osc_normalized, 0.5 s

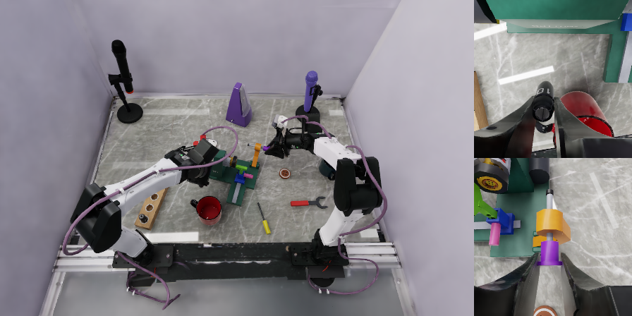R 377 -142 127, 22 88 -43, 96 -28 -7, 26. L 250 113 124, 45 -8 -89, -26 -96 -4, 22. Camera -165 17 978, 51 -4 -86, -2 -100 3

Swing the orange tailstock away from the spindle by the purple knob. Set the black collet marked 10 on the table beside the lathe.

[0.117, -0.032, -0.048, 0.083, 0.304, -0.001, 1.00, -0.055, -0.374, -0.047, 0.008, 0.003, -0.386, 1.00]
